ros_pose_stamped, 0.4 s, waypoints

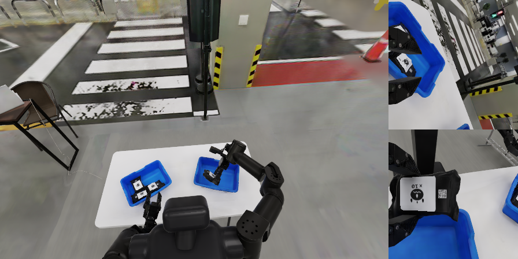R 412 -182 172, -42 48 -77, 80 -20 -57, 68. L 335 203 199, 93 1 -36, -12 -93 -34, 41. Camera -94 -43 1268, 66 -2 -75, -6 -100 -2
right_pose: {position: {x: 0.4116, y: -0.1818, z: 0.1716}, orientation: {x: -0.775, y: -0.531, z: 0.040, w: 0.340}}
right_gripper: {position: 0.0680}
left_pose: {position: {x: 0.3350, y: 0.2026, z: 0.1990}, orientation: {x: -0.812, y: 0.148, z: -0.554, w: 0.106}}
left_gripper: {position: 0.0414}

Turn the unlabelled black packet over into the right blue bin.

right_pose: {position: {x: 0.4332, y: -0.2516, z: 0.1383}, orientation: {x: -0.797, y: -0.583, z: 0.061, w: 0.145}}
right_gripper: {position: 0.0274}
left_pose: {position: {x: 0.3333, y: 0.2173, z: 0.1642}, orientation: {x: -0.767, y: 0.230, z: -0.511, w: 0.312}}
left_gripper: {position: 0.0405}
